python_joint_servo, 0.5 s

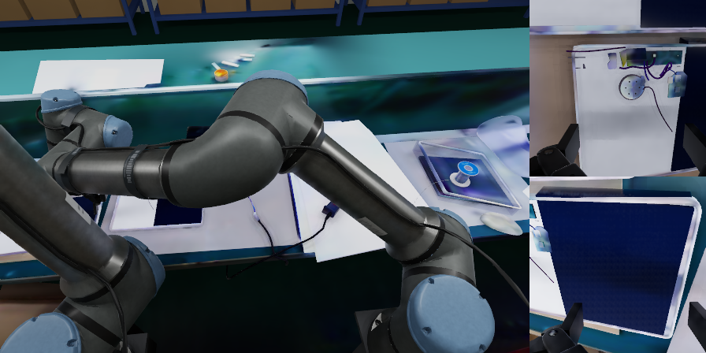R joints -25 -146 -53 -65 111 59, 388 447 50, -29 23 -93, 6 -96 -25, 87. L joints -32 -107 -115 -58 83 54, 389 611 50, 1 -21 -98, 6 -98 21, 87. Camera -120 -7 727, 65 -6 -75, -10 -100 0
right.servo_j([-0.434, -2.552, -0.922, -1.142, 1.937, 1.038])
right.gripper.move(0.087)
left.servo_j([-0.563, -1.861, -2.007, -1.013, 1.449, 0.940])
left.gripper.move(0.087)

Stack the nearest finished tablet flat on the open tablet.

right.servo_j([-0.438, -2.576, -0.932, -1.105, 1.937, 1.045])
right.gripper.move(0.088)
left.servo_j([-0.558, -1.929, -1.998, -0.954, 1.450, 0.945])
left.gripper.move(0.088)
